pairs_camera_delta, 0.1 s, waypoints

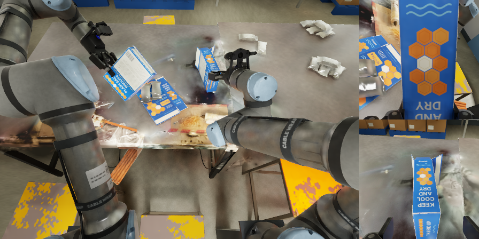R 182 -210 775, -17 -39 90, 98 -15 12, 88. L -270 -198 749, 59 79 18, -24 38 -89, 51. Camera 740, 1 -52 -86

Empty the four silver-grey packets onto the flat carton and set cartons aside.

R: position x=+0 y=+0 z=+0 rotation rx=-0.2 ry=-0.1 rz=+0.4 grip=+1 | L: position x=+83 y=+40 z=-38 rotation rx=-23.6 ry=-8.7 rz=-11.5 grip=-2
